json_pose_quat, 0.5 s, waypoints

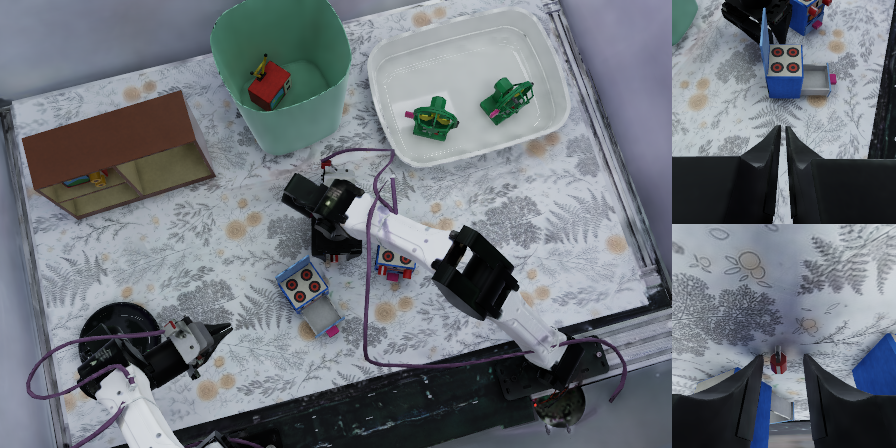R 315 15 15, 4 0 -100, -26 -97 -1, 38. L 213 236 162, 31 -91 -29, -95 -32 0, 4. Camera 57 88 1387, 22 -6 -97, -27 -96 0
{"right": {"position": [0.315, 0.015, 0.015], "rotation": [0.001, -0.991, 0.132, -0.021], "gripper": 0.038}, "left": {"position": [0.213, 0.236, 0.162], "rotation": [0.347, 0.654, -0.466, 0.484], "gripper": 0.004}}

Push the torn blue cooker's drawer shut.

{"right": {"position": [0.315, 0.015, 0.024], "rotation": [0.000, -0.991, 0.132, -0.022], "gripper": 0.039}, "left": {"position": [0.227, 0.199, 0.146], "rotation": [0.351, 0.651, -0.473, 0.479], "gripper": 0.003}}
